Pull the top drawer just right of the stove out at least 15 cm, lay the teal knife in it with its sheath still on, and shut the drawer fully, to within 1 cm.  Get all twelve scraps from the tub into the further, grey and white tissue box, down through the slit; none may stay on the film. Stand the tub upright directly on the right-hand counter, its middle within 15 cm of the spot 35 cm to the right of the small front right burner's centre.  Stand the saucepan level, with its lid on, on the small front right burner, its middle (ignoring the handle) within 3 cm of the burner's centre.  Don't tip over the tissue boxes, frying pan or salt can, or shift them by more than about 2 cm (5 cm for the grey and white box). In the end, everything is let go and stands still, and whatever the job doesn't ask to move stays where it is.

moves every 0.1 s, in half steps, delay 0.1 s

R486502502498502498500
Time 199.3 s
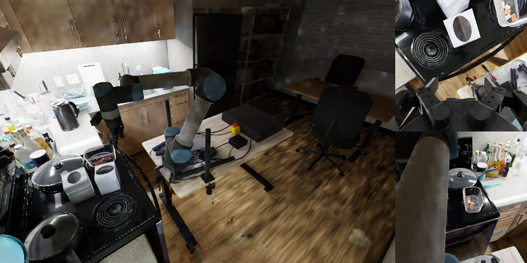C534 R404640433501600500493500600085

R450510506492508494500
R398520518484514488500
R350532538476520484500
R318540565470526484500
R306546595466530488500
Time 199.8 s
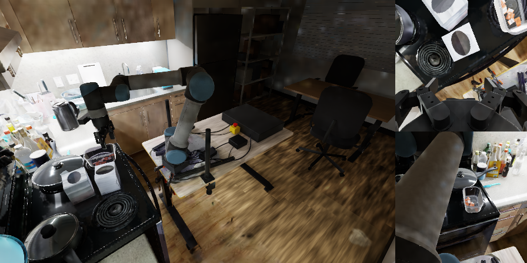C534 R379645439509599486505514599085

R310550621464530494500
R334548634466528498500
R372542622472524502500
R422528586482516502500
R466514540492506502500
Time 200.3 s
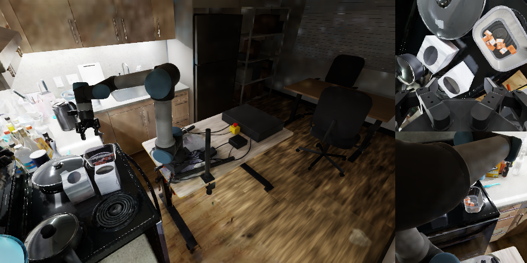C534 R345655465505592461525537590085

R492504510
hold
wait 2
R492504512498502500500
R468514544492508502500
R436528594484516504500
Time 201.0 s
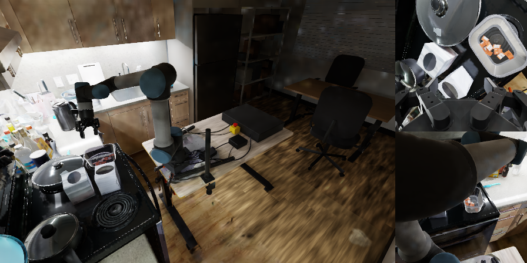C534 R342656469503591459526539588085

R410544646478522508500
R399556694474528514500
R405568734472534518500
R423574764472538522500
R451578776474538526500
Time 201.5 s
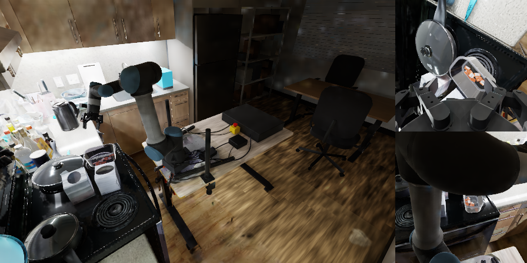C534 R321669514482580443539559571085

R479574768478536528500
R503568738484532526500
R515554688490526520500
R516536620494518512500
R510516554498508506500
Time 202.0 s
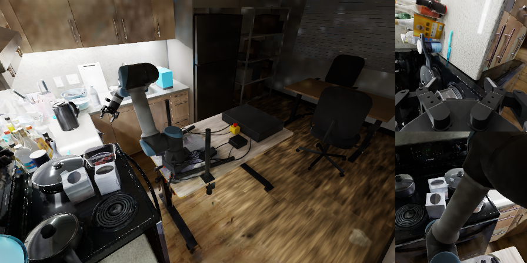C534 R320683563455567441542574553085

R504506512
hold
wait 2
R498504502
R492512508496496500500
R482524516492492500500
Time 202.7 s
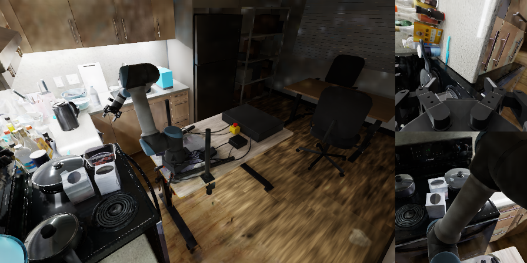C534 R320684565454567441541575552085

R474538522486486502500
R466552526484482504500
R460564528480478506500
R456576528478478506500
R454588524474476508500
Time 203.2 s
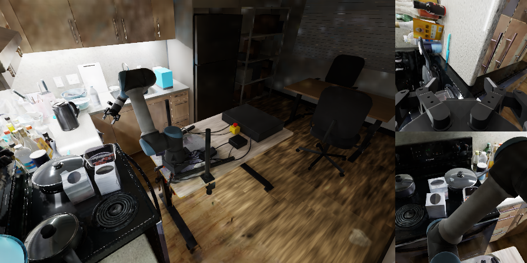C534 R313696572462556427532582547085

R456600520472478510500
R458608512470478512500
R464612504470482514500
R470614494470482516500
R478616486470486516500
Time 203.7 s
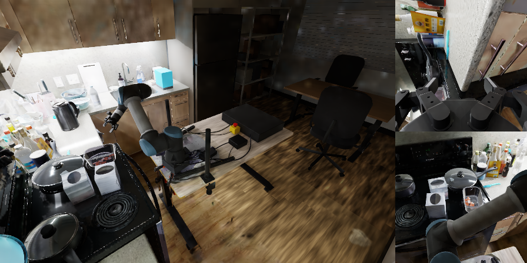C534 R304720575470534411516594530085

R482614478470488514500
R488608472470492514500
R494598466472494512500
R500586464476496512500
R504574464480498510500
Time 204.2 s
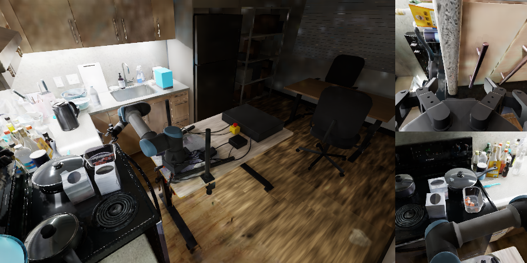C534 R302743569474510404505599509085

R504560468482500508500
R504546474486500506500
R502528482492500504500
R500514490
R500504494
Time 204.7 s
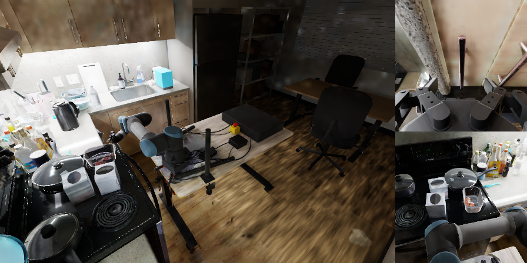C534 R303752565474500404500600500085

R500502496
R500502496
hold
hold
hold
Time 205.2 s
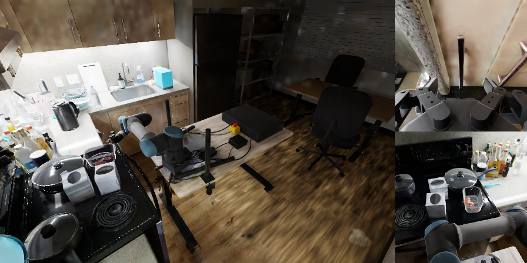C534 R303752564474500404500600500085

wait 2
R500500498500500498460
R500500498500500498460
R500498500500500500460
R498496502500500502463
R500498500500500500479
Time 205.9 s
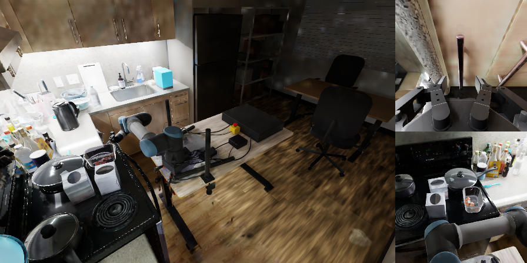C534 R303752564474500404500600500044

R500500500500500500487
hold
hold
hold
R494502486
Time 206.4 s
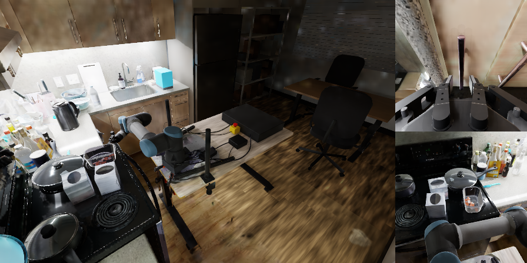C534 R303752564474500404500600500032

R484502454
R476500422
R480496426
R490494460
R496494490
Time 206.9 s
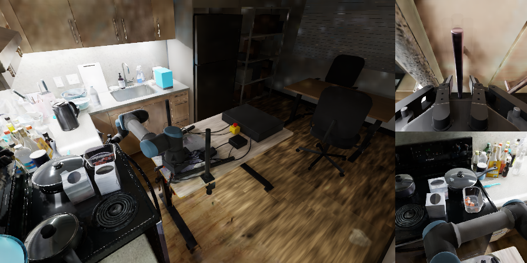C534 R299753552474500404500600500032

R498496502
R498496502
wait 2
R500498500500500500482
R500498500500500500482
R500498500500500500483
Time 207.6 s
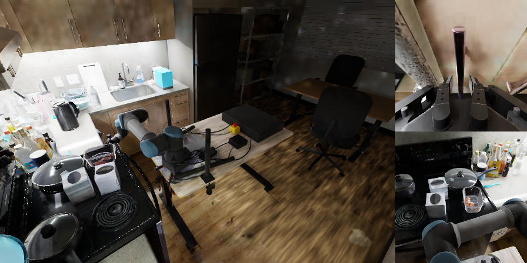C534 R299753552474500404500600500016

hold
hold
hold
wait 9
R500500500500500500486
R500500500500500500486
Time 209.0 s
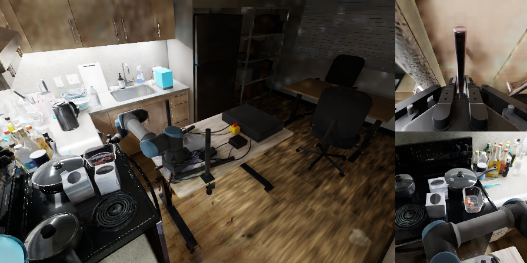C534 R299752552474500404500600500014

R500500500500500500487
R500500500500500500488
R500500500500500500488
R500500500500500500488
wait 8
R510500508
R520500514
R528500520
R528500522
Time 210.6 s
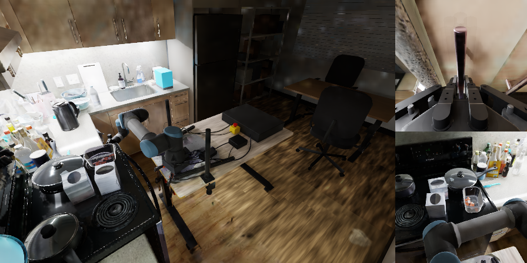C534 R302752554474500404500600500012

R528500522
R528500522
R530500522
R522500516
R522500518
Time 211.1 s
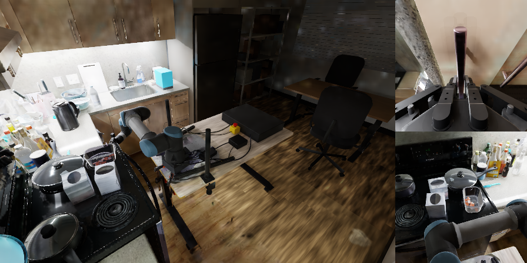C534 R307752558474500404500600500012

R524500518
R530500524
R530500522
R530500522
R530500524
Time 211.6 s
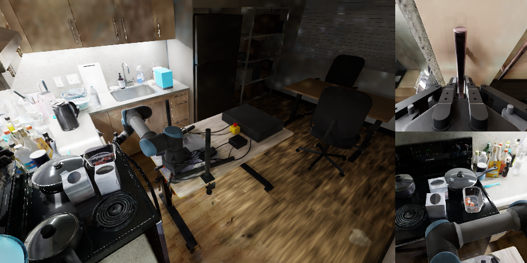C534 R312752562474500404500600500012

R530500524
R522500516
R522500516
R524500518
R532500524
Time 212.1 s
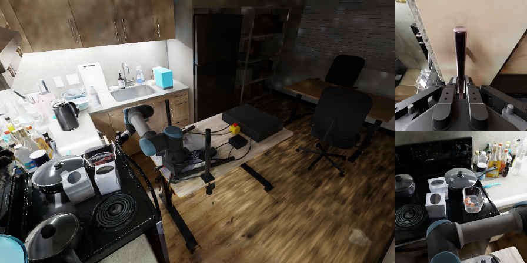C534 R317752565474500404500600500012

R530500524
R530500522
R530500522
R530500524
R524500518
